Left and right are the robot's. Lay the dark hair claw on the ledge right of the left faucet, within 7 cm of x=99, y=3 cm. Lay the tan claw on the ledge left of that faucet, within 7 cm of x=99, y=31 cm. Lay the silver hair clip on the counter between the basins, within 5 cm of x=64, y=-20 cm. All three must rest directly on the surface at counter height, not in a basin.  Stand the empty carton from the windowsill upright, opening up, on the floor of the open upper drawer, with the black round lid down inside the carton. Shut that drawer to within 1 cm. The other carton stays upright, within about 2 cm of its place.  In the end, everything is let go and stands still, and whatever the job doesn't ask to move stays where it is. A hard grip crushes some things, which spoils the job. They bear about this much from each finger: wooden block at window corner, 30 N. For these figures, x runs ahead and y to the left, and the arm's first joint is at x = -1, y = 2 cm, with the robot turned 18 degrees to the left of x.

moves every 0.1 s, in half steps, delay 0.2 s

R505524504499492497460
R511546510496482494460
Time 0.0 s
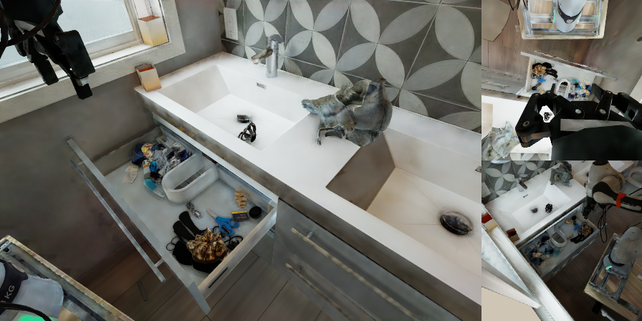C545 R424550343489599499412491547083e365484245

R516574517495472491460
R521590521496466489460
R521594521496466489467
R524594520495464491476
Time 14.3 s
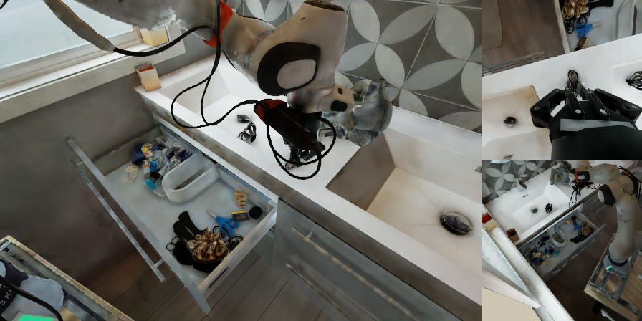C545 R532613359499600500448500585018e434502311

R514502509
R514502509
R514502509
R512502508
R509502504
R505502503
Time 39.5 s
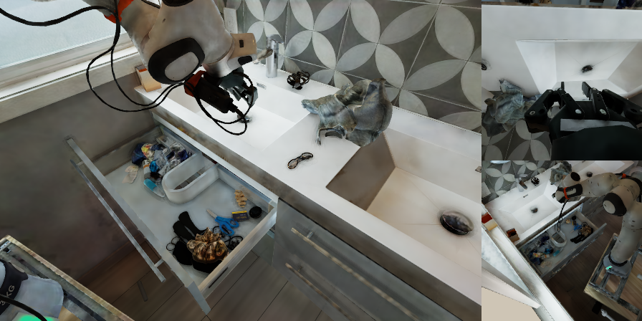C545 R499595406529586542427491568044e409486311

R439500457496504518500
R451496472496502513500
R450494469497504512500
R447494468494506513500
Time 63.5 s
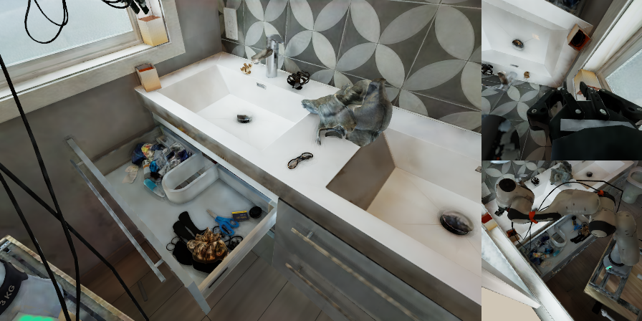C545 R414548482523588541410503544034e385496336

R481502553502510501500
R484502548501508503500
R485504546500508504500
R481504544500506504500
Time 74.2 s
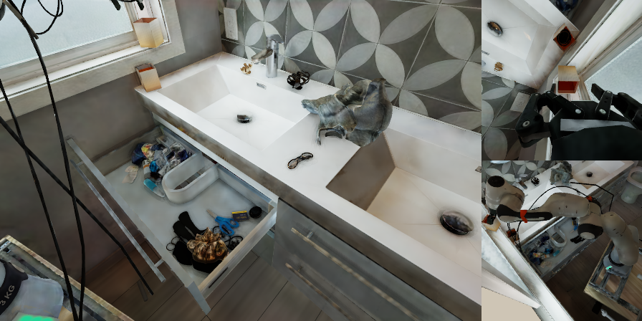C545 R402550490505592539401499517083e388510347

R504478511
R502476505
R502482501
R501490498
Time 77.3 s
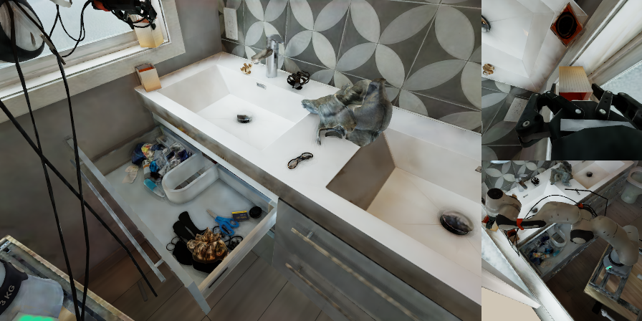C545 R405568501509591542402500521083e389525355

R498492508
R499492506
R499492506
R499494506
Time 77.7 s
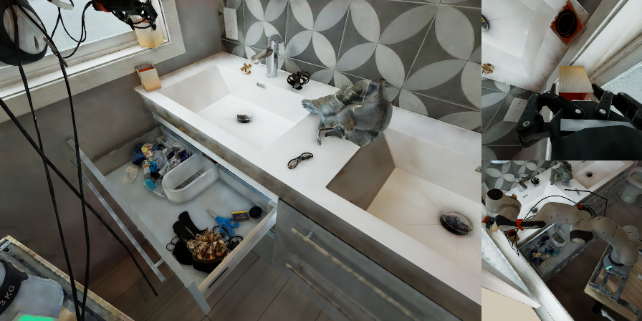C545 R405568501509590542402500521083e389526356

R500496504
R500500504502500501490
R501500503500500500490
R500500500500500500492
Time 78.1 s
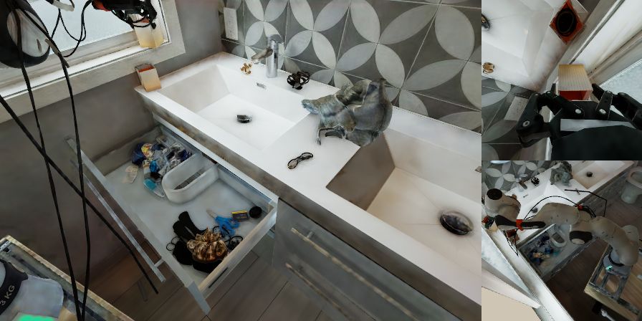C545 R405567502509590542402500522081e389527356

Re501496498
hold
hold
hold
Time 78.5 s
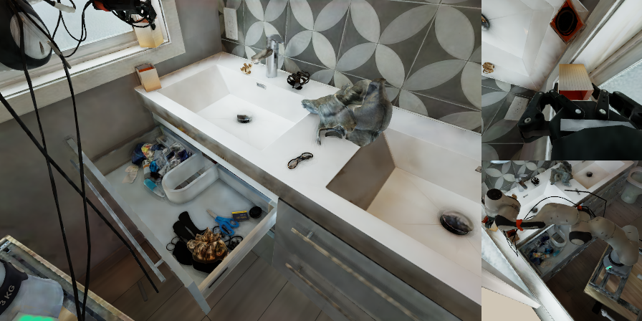C545 R405567502510590542402500522073e389528357

hold
hold
hold
hold
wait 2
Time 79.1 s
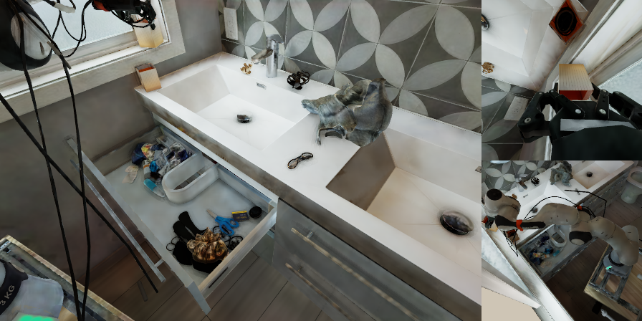C545 R404567502510590542402500522073e389528357

hold
hold
R500500500500498500505
R500500500500498500505
R500500500500498500505
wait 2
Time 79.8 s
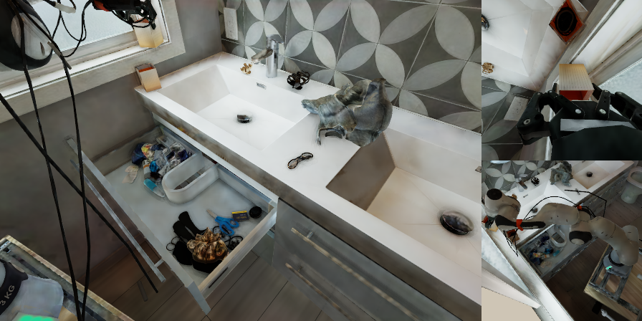C545 R405567502509590542402500522078e389528357

hold
hold
hold
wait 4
R500500500500500500494
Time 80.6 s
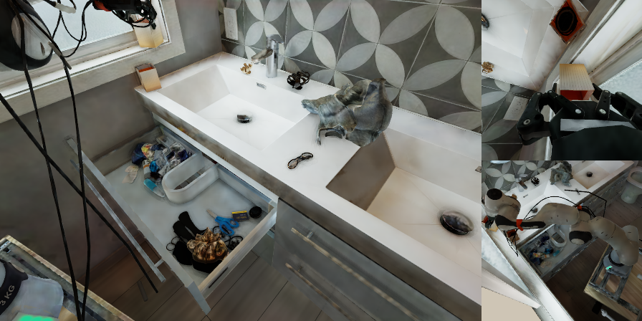C545 R405567502509590543402500521078e389528357

R500500500500500500494
R500500500500500500495
hold
hold
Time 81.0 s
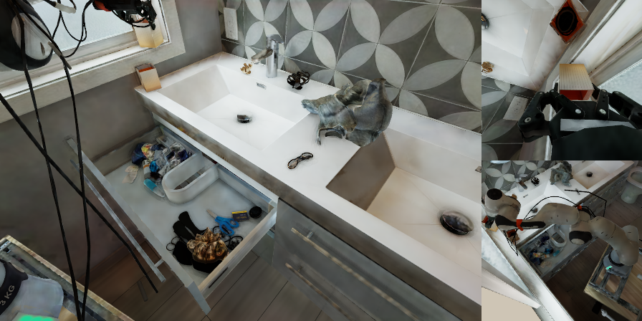C545 R405567502509590543402500521072e389528357

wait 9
R500500500500500500506
R500500500500500500506
hold
hold
hold
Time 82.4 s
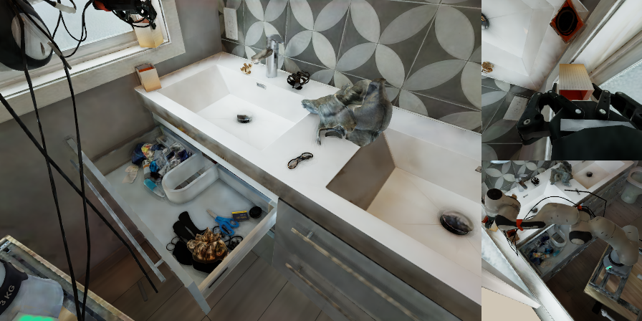C545 R405567502509590543402500521077e389528357

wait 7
R500500500500500500493
R500500500500500500493
R500500500500500500495
hold
hold
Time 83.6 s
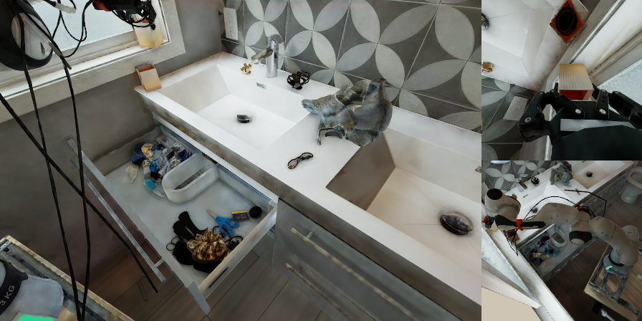C545 R405567502509590543402500521071e389527356

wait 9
R500484478
R501468456
R510464425497502501500
R517464400
R522472382493504501500
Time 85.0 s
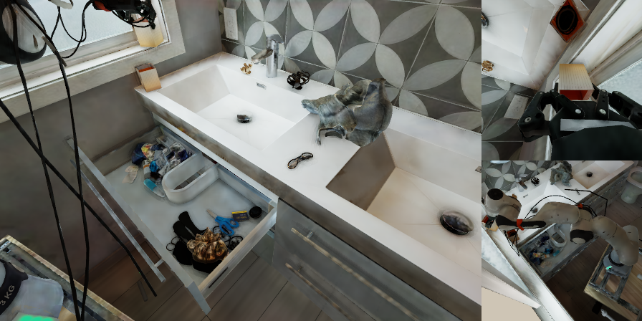C545 R405565501510589544402500521071e389520353

R523498369491504505500
R522522366489504504500
R522532371491504505500
R512522401494502504500
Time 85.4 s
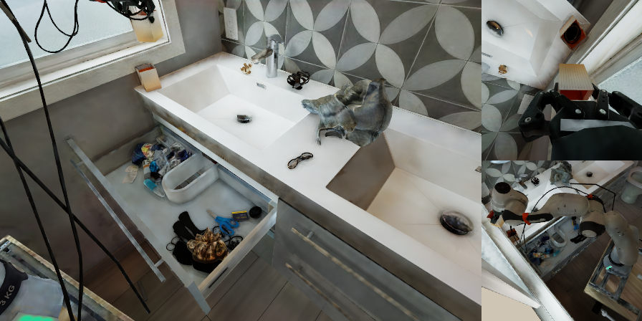C545 R411560488510590543403500523071e390503342

R510512405
R511504408498500504500
R518504404498502504500
R512498424
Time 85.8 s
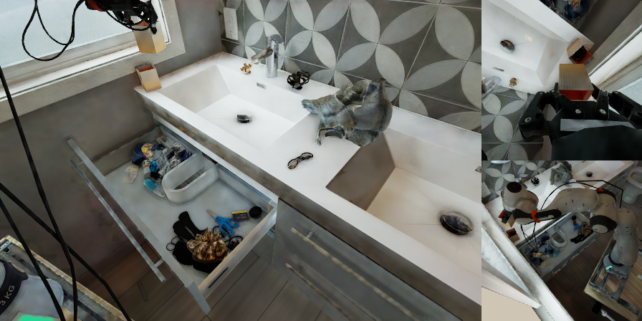C545 R415564474509592539403499525071e390493331

R514498425
R512500424500500500500
R516502417499502502500
R513500433
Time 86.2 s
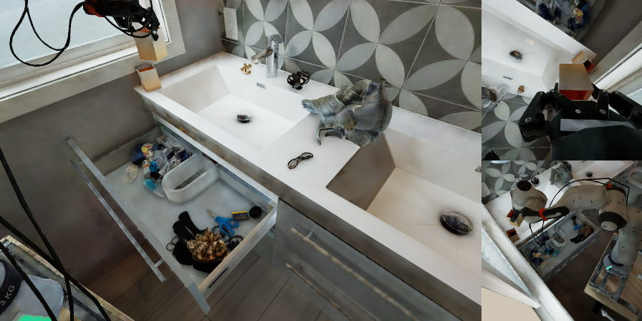C545 R419566461509592537404498527071e390487322

R514500434
R515504432500500500500
R519508425498502499500
R514504443
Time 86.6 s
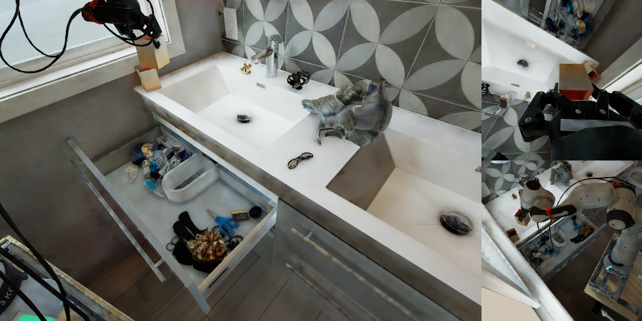C545 R423568450509593536404498529071e390482314

R514506443499500497500
R515510441499500497500
R521516433497500496500
R518510449
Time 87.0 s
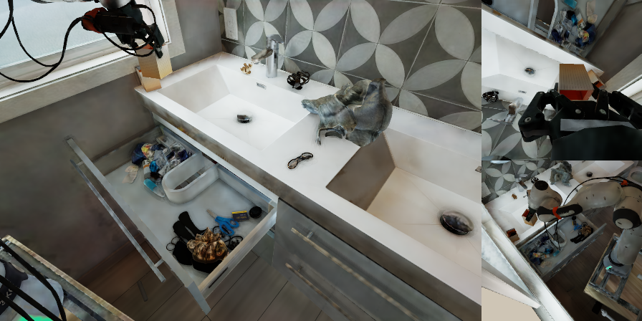C545 R427572438509594533405499531071e389480308

R519510447499500497500
R522512446498502495500
R525516439498502495500
R520508454
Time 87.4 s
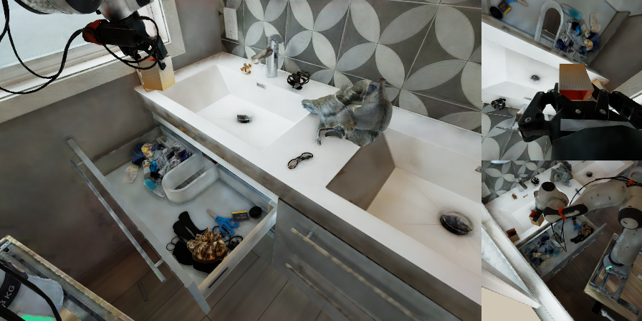C545 R430577428510595530406500533071e389478302

R524510451496500494500
R525510448495500491500
R531514441495500491500
R525506457497500492500
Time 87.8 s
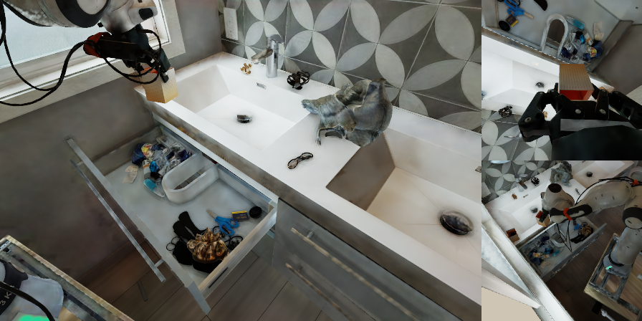C545 R434582417511596526406501535071e388477298

R528508456497500492500
R530508452495500491500
R534514443495500491500
R530506457497500492500
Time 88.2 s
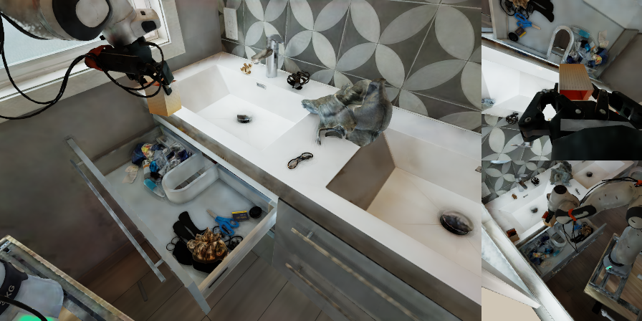C545 R437587407512597523407503537071e388476294

R533506456497500492500
R534506452495500491500
R538512445495500491500
R533504460497498492500
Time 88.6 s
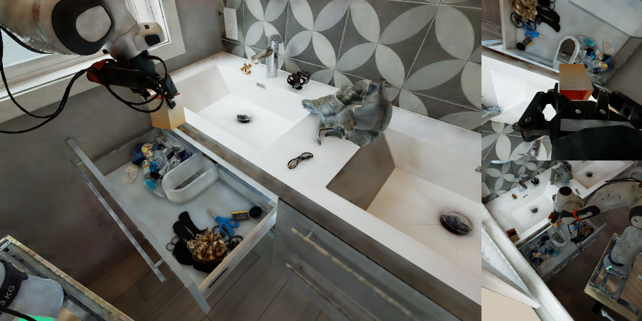C545 R441593397513597519408505539071e388475291

R533506458497498492500
R537508456495498491500
R543514448495500491500
R538506463497498492500
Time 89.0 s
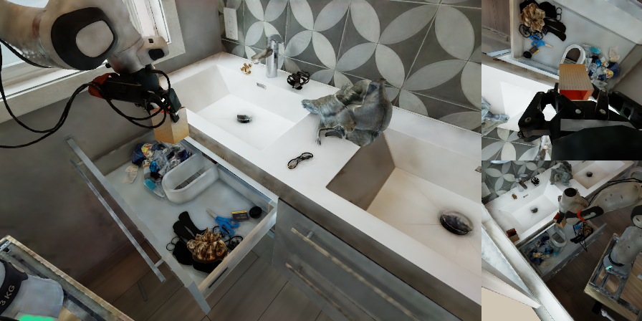C545 R444597388514598515409507540071e387475288

R539516465497498492500
R542524469497498492500
R545536466497498492500
R541528480499498493500
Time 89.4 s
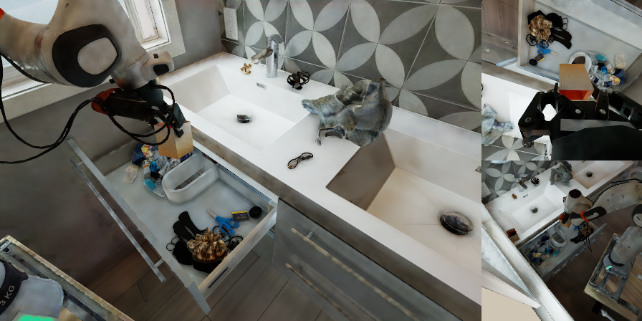C545 R448603377515598512409509541071e388475287

R543542490502498492500
R546554502505496489500
R549570504506496487500
R545558508505496489500
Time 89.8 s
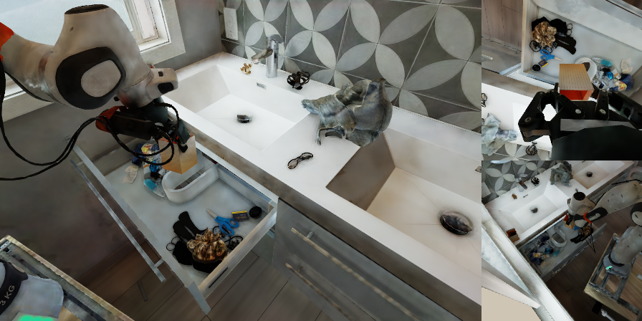C545 R451610370516598512410510542071e390475289

R545564513504496491500
R546568520506496492500
R549578524507494490500
R544564524506496492500
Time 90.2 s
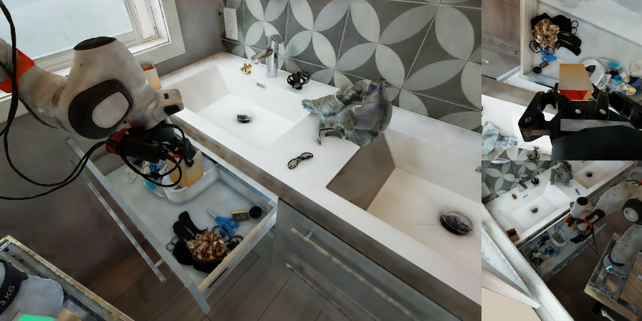C545 R454621367519597515410511543071e395477296

R545572526506496492500
R547578532508494493500
R546570533508494493500
R547576541512494497500
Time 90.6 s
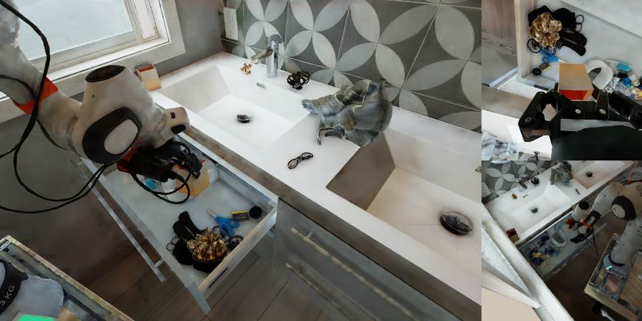C545 R457631366521596518411512543071e402481306

R547578549518492500500
R551582560521492502500
R554586564525490503500
R553588570527490504500
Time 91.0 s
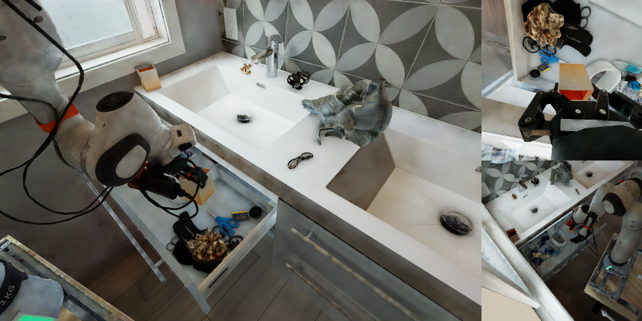C545 R460641366521595524410509543071e413488312

R548584574529490505500
R542568569522492504500
R535560566516494503500
R530550561513494502500
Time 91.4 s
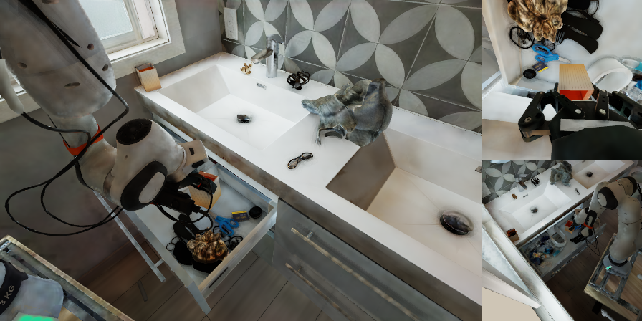C545 R464652368518592535409503541071e427498315

R525536559512494499500
R523532553510494498500
R521530548507494499500
R520530545505494498500
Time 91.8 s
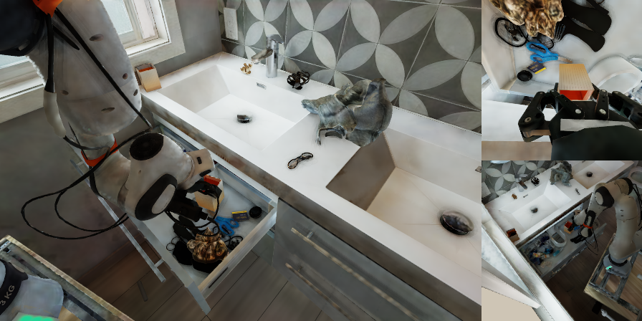C545 R465657371517591538409500541071e434505316

R521524544505496498500
R521524544505496498500e526536506
R520526541505496498500e526538506
R520528541505496498500
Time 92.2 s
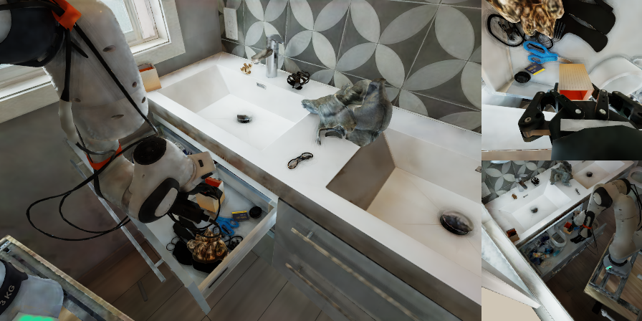C545 R465660371517591538409500541071e436508318

R520528541505496498500
R522522542505498498500
R522516542507498499500
R520512541507498499500
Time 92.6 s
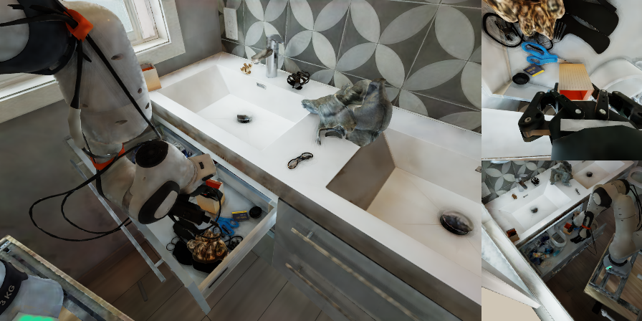C545 R465662371517591538408500540071e437510318

R520510541505498498500
R519508538505498498500
R518508540505498498500
R518508536
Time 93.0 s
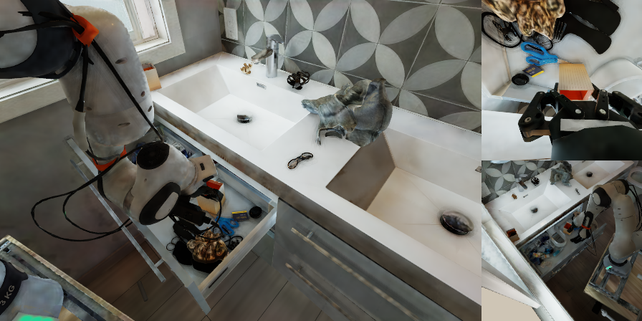C545 R465663372517591538408500540071e438511318

R516508526
R513504515
R507502503
hold
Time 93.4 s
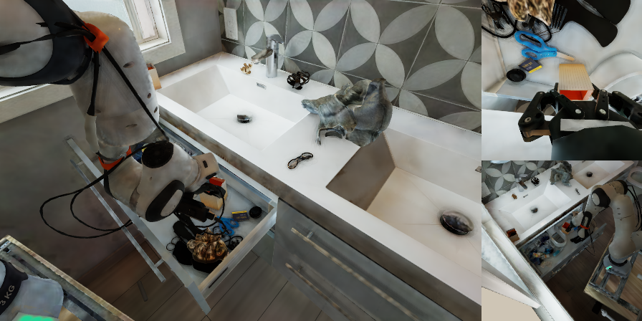C545 R468664377517590541408500539071e439513319

R498500495
R498500495
R498500495
R498500495
R498500495
R498500495
R498500495
R495500496
R495500496
R495500496
R495500496
R495500496
R497500496
R497500496
R497500496499500502512
R497500496499500502512
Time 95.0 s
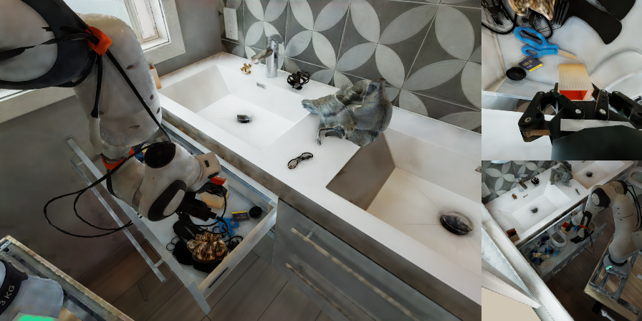C545 R468664377517590541408500539071e439513319

R499498497500500500511
R502492505
R503492508
R503492508
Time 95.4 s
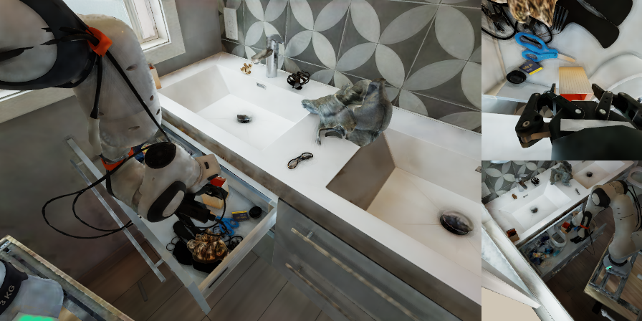C545 R467665375516591539408499540083e439513319

R503492508
R503492508
R501494507
R500496504
R498498504
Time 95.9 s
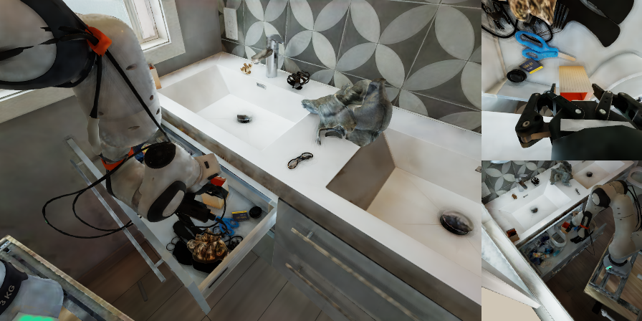C545 R468664376517590540408500540083e439513319

hold
hold
hold
hold
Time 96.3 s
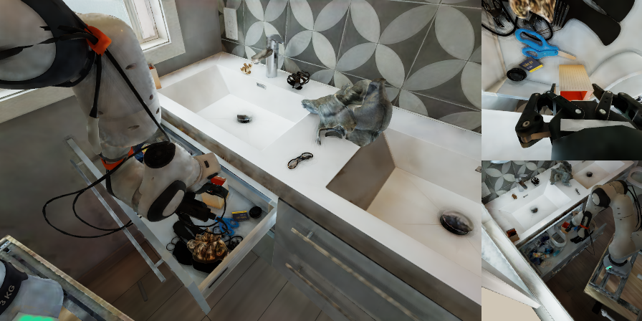C545 R468664376517590540408500539083e439513319

R496478489
R494458480
R489434468
R486416455
R489416450499506502500
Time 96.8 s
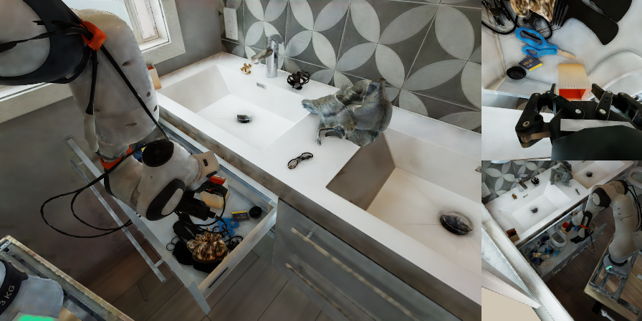C545 R467661376518589541408501538083e437510317

R490422451496512503500
R501446456496526505500
R510468465496538505500
R521486470497546507500
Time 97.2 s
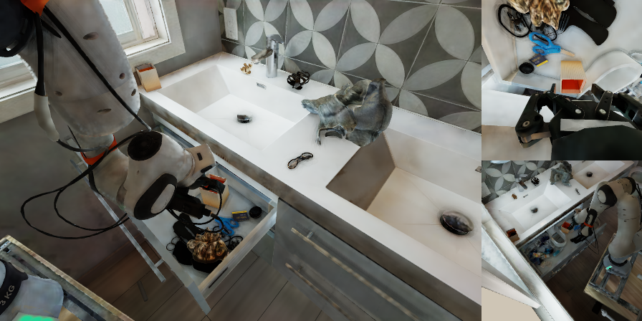C545 R467650371520589541409502541083e433501312

R526498475497550507500
R531502477498552508475
R534504476501552507475
R535504477502552510477
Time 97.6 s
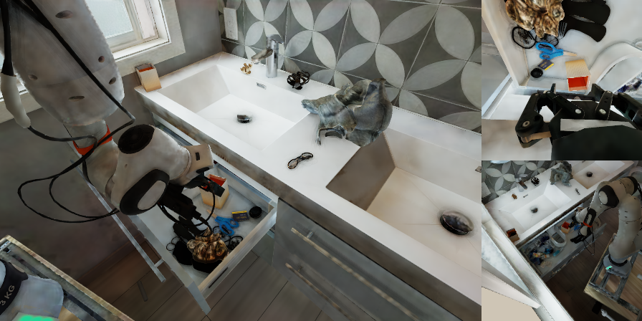C545 R471648367527590536420500560080e429498313

R539504479504552511486
R542506482504552511495
R545508484504552511500
R545514489502552510500
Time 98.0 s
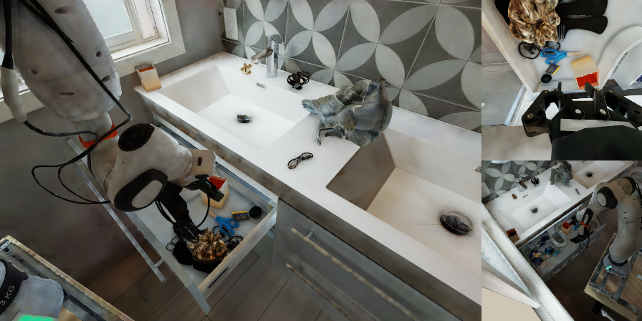C545 R475648364531590531434497575057e427498315

R546518493500552509500
R554530495499548506500
R563540497497544505500
R570558498496532503500
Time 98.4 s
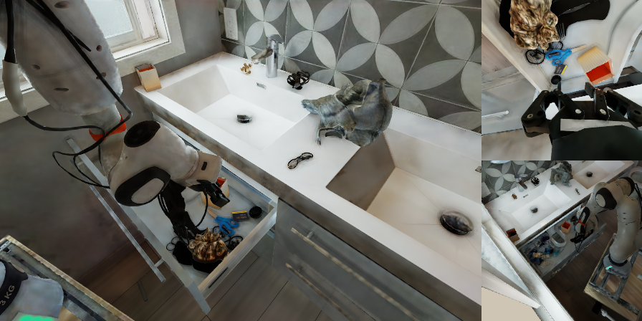C545 R481648361536590523457494590058e426499318

R572568499495522502500
R566572501496514500500
R558568499496510500500
R548562501497508501500
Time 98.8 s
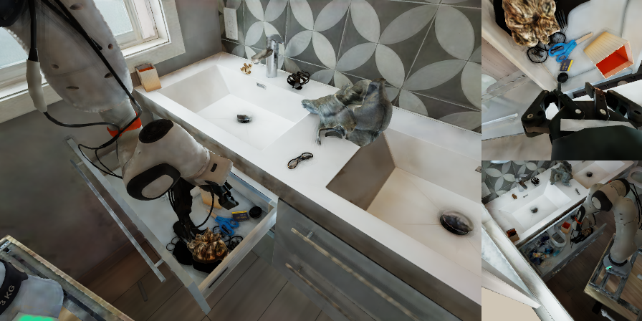C545 R489651360538591518466495594058e426502322

R534548503499508502500
R529542505497508501500
R527538504497508501500
R526538501496508500500
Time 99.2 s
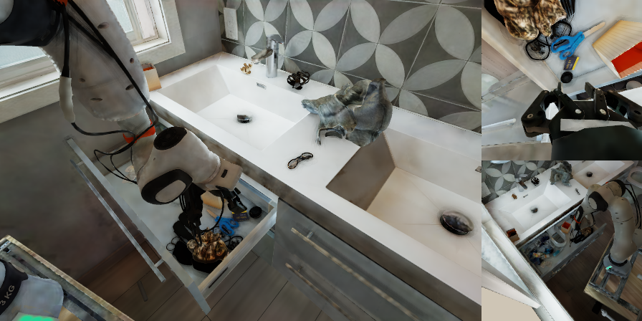C545 R495657360539591516468497595058e429508325

R523538502496508500500
R523540502495508502500
R521540502495506502500
R520536501495506502500
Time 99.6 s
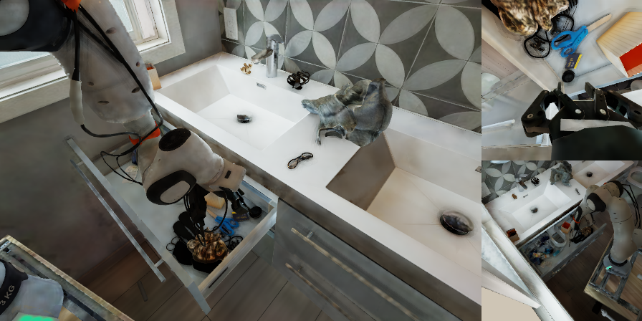C545 R497659360541590515469498595058e430510327

R515532501497506501500
R511528501497506501500
R507526499498506504500
R507524499498506504500
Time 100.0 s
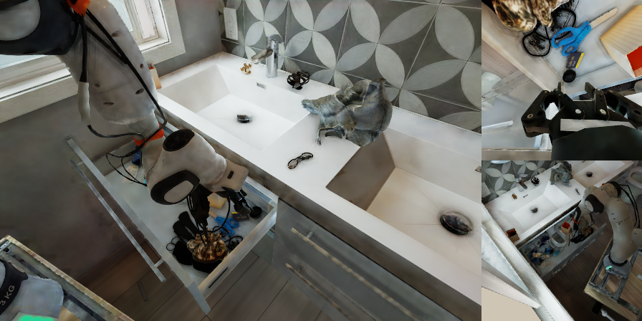C545 R499660360541590513470500595058e430512329

R507524499498506504500
R507522499
R504516500
R502510501
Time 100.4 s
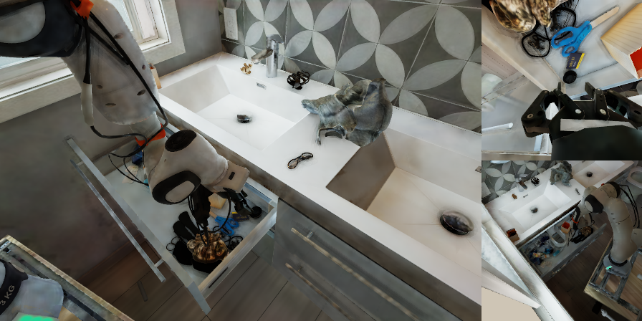C545 R499662360541591512471500596058e430513330

hold
hold
R498496499
R498496499
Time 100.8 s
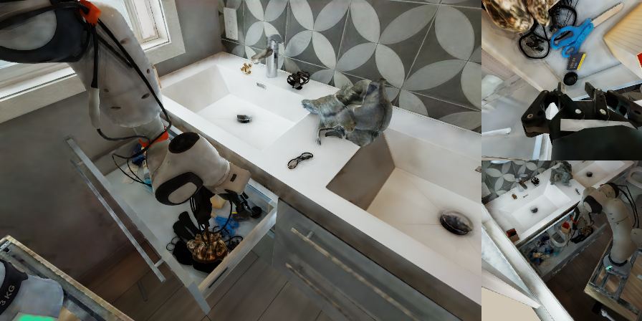C545 R500664360540591512472500596058e430515331

R498496499
R498496499
R498496499
R498496499
R498496499
R498496499
R498496499
R498496499
R498496499
R496496498
R496498498
R497498496
R497500496
R497500496
